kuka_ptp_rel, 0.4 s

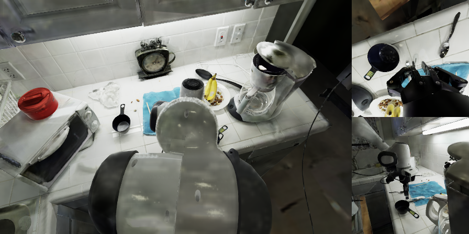R joints -24 -1 -11 -143 0 143 -4, 387 -263 29, 1 0 -100, 50 87 0, 26. Camera 20 -25 817, 51 -24 -83, -46 -89 -2

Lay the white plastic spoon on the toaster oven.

PTP_REL {A1 0.03, A2 0.42, A3 0.04, A4 -0.02, A5 0.13, A6 0.42, A7 -0.04}
GRIP(26.1)
